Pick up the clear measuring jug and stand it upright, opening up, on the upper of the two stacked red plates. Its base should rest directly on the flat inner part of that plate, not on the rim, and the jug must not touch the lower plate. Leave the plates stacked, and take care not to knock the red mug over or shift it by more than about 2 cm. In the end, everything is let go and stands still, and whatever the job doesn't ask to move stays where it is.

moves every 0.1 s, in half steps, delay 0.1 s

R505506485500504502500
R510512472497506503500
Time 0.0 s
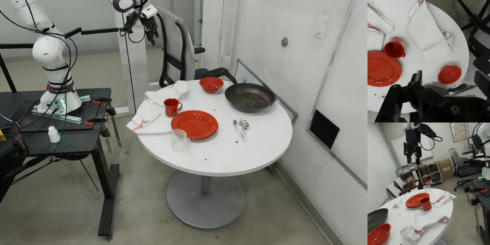C537 R464632614526595514513482597088e344532560

R523528433496512507491
R535542397494516509491
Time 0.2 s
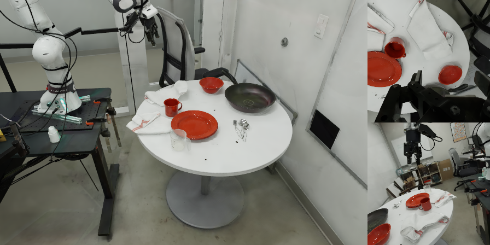C537 R465633612526595514514482597086e344532560

R544558362493518513490
R550568345493518515500
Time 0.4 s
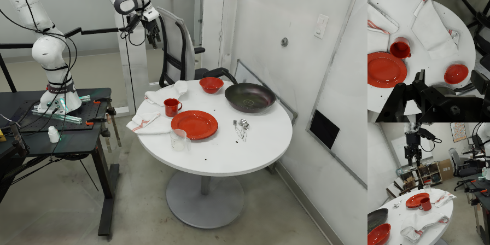C537 R467635605525596512518483597078e347532560

R552572337493518515493
R554572338493518515495
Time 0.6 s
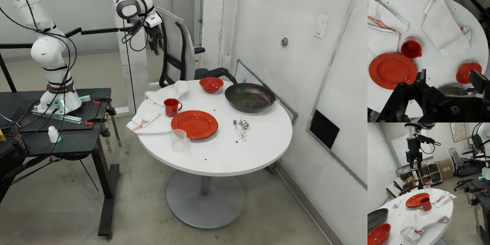C537 R470640594522597509524485596074e350532559

R559572343491518514492
R562572346491518514495
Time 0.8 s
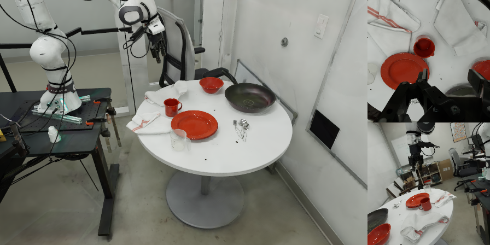C537 R474646581519598507530488595070e355533558

R564574346492520517493
R564576346492520517500
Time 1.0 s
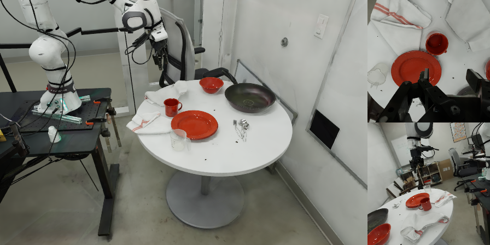C537 R477651570516599504536491593065e361534556

R565578344492520519493
R563582344492520519495
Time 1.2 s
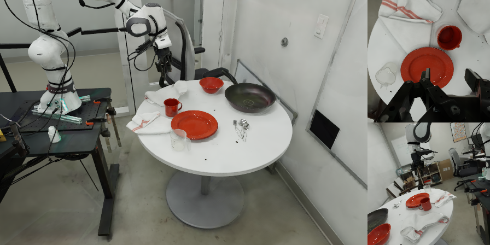C537 R481657558513599501541493591061e369536554

R562584346491520521492
R560586347491520521495
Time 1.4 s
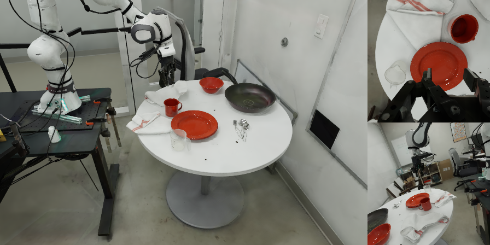C537 R485663547510600499547497588056e376539551

R560592349492518519493
R560596349492518519500
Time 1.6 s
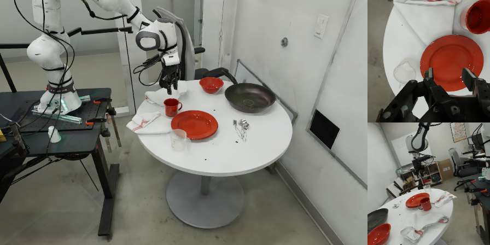C537 R489669535506600497551500586052e384543549

R557600359494516519493
R553602368494516517495
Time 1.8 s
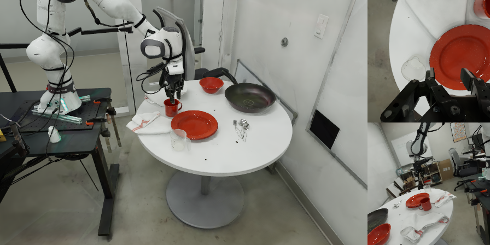C537 R493676525502600495556503583048e391548546

R545596395495514515500
R537590416495512515500
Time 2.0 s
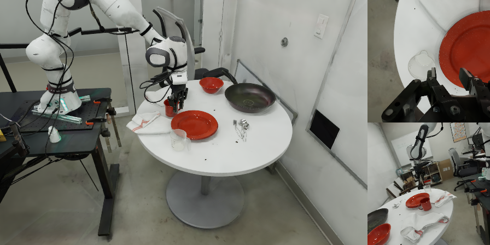C537 R496683515499600494559506580044e398554543

R526572448495508511500
R519554467496504509500
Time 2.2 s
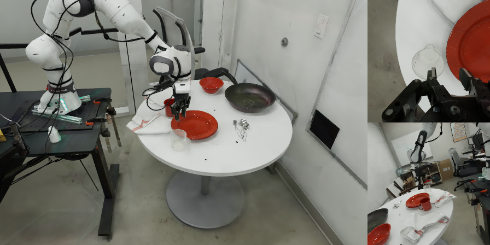C537 R498690510497600493561508579044e403560540

R512530482496502507500
R506510489497502505500
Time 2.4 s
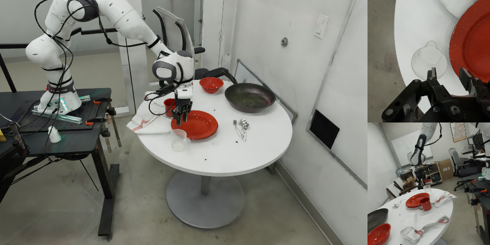C537 R499695508495600492562509578044e406564540

R500500490497502505500
R498494491499502506500
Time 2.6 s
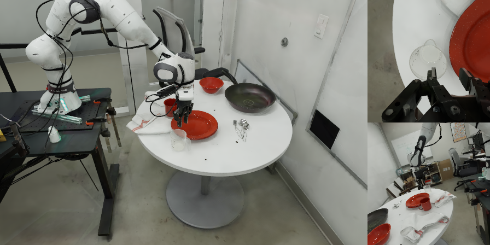C537 R500696508495600492561509578044e407565539

R496494491499502506500
R494496490499502506500
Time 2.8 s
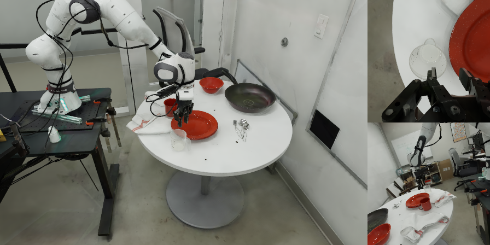C537 R500696508495600492561509578044e407566539

R496498491
R497500493
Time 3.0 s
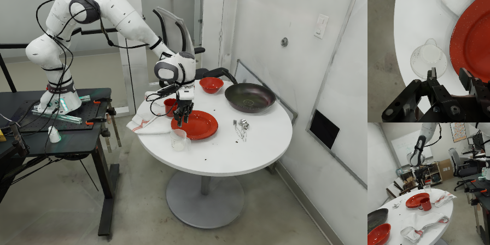C537 R500695507494599492562510578044e407566539

R498502498
hold
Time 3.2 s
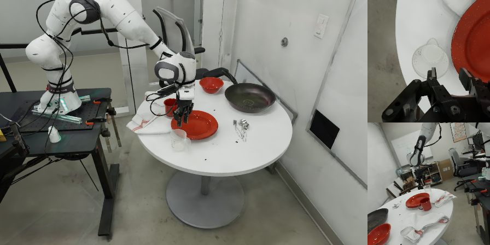C537 R500695507493599492562511578044e407566539

hold
hold
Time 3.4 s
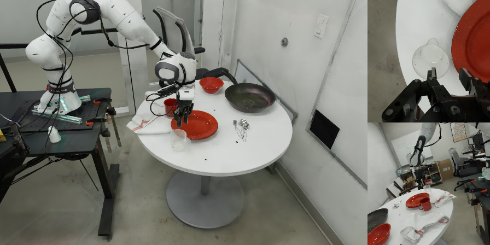C537 R500695507493599492562511578044e408566539

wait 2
R500512502
R500526502
R501552504
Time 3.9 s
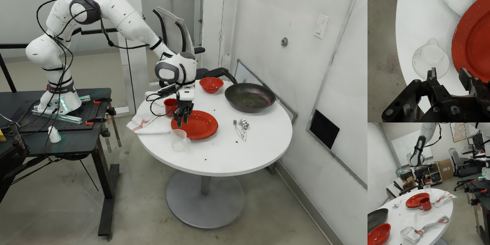C537 R500696507492599492562511578044e408566539

R503574503
R510580502
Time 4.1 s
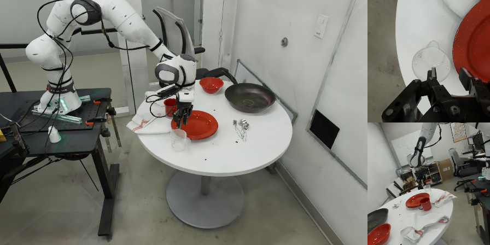C537 R499699507491599492562512578044e409568539

R514578503
R516558501499500494500
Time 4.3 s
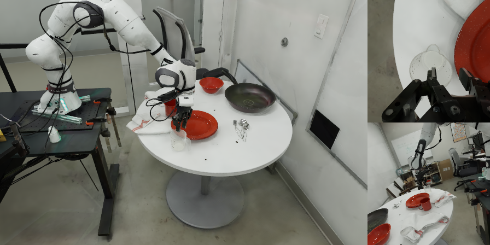C537 R498705507490599492562512578044e411571539

R516540500499500494500
R516520500499500494500
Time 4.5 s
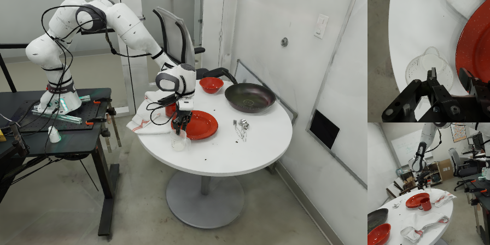C537 R498709507490599492562512578044e412574538

R516508500499500494500
R514502501499500494500
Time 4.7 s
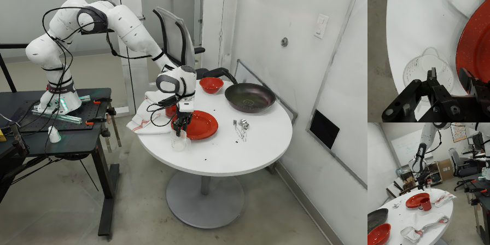C537 R498711507490599492562513578044e413575538

R512502501499500494500
R510502502499500494460
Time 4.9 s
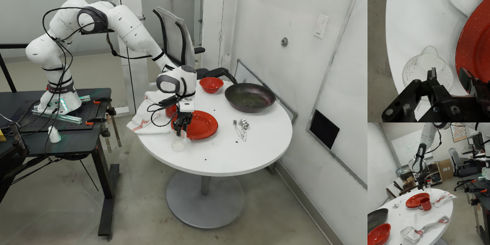C537 R499711507490599492562512578044e413575538

R510504502499500494460
R508504502499500496460
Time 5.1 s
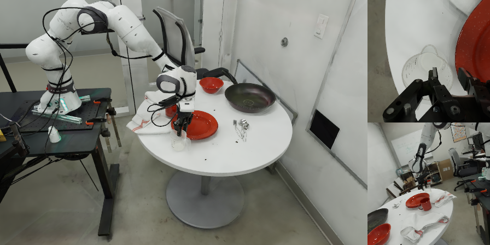C537 R499711507491599492562512577035e413575538

R503504503499500496470
R500502502500500498480
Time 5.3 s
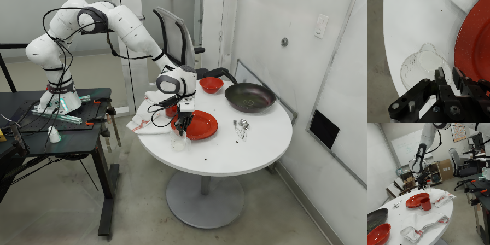C537 R500711507492599492562511577016e413575538

R497500503500500500489
R495500503
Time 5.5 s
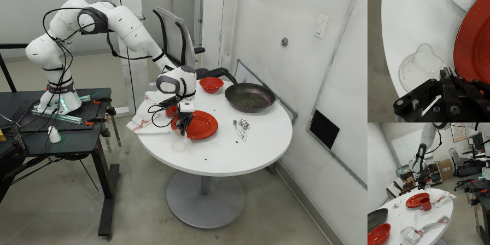C537 R501711507493599491562511577004e413575538

R495500503
R495492503
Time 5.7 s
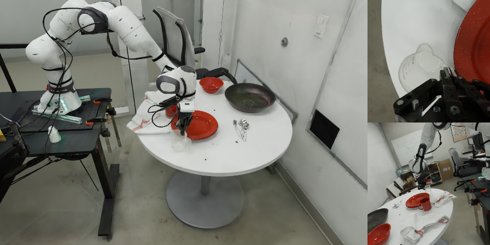C537 R501711507493599491562511577004e413575538

R495484503
R495462505
R497440505
R496420507
R494408511
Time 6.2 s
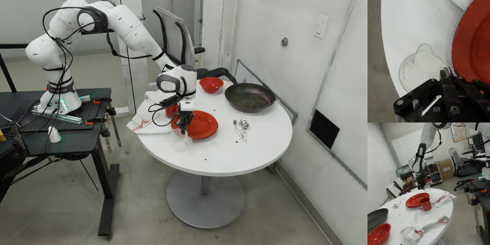C537 R502709507494599491562511578004e413574539

R487420512
R483434513
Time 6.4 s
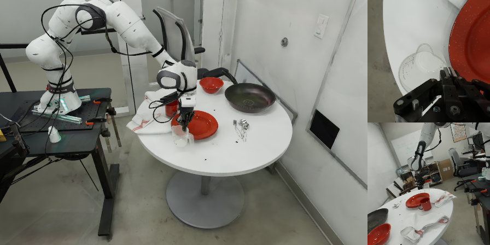C537 R503703507495599491562510578004e411572539

R481456510
R480472506
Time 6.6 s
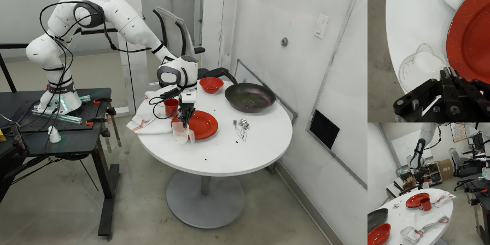C537 R504700508495599491562510578004e410570540

R481480504
R481484502
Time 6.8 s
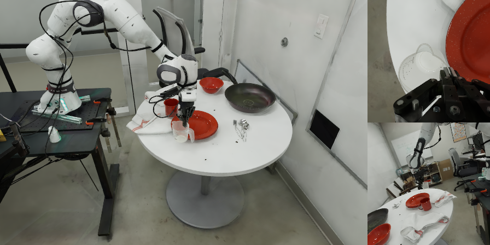C537 R503699509495599491562510578004e410569540

R481482502
R485482501
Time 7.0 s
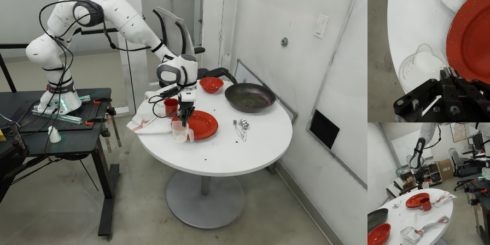C537 R503699509494599491562511578004e409569540

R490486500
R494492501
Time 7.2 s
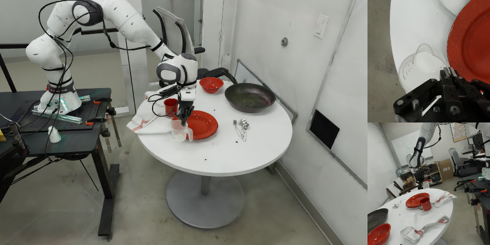C537 R502697509493599491562511577004e409568540

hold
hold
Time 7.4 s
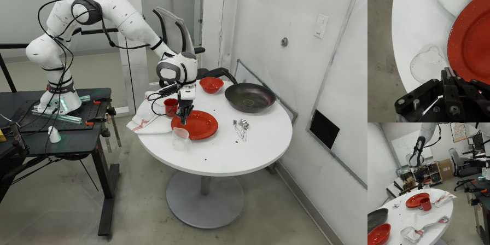C537 R501696509493599491562511577000e408567540

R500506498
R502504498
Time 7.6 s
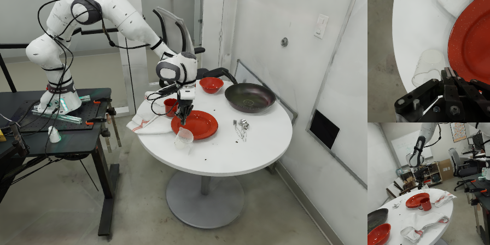C537 R501696509492599492562511577001e408567540

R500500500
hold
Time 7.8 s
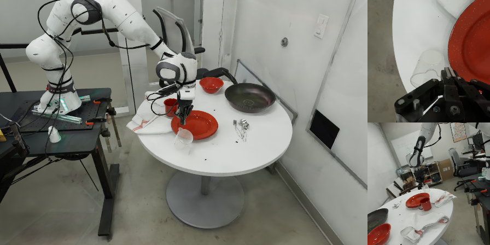C537 R500696509492599492562512577001e408567540

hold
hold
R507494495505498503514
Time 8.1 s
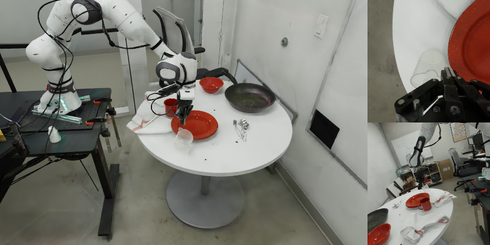C537 R500696509492599492562512577001e408567540

R512490492509496506500
R529484482516492512514
